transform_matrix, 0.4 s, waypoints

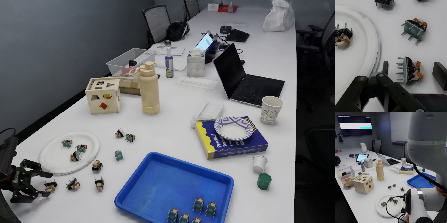R 304 195 23, 53 -50 -69, -79 -59 -18, 67. Camera 20 -385 641, 76 34 -56, 38 -92 -4
matrix: 0.318 -0.789 0.526 0.304 -0.635 -0.589 -0.499 0.195 0.704 -0.175 -0.688 0.023; gripper: 0.067

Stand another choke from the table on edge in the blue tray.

matrix: 0.314 -0.789 0.529 0.304 -0.646 -0.585 -0.490 0.193 0.696 -0.188 -0.693 0.022; gripper: 0.006
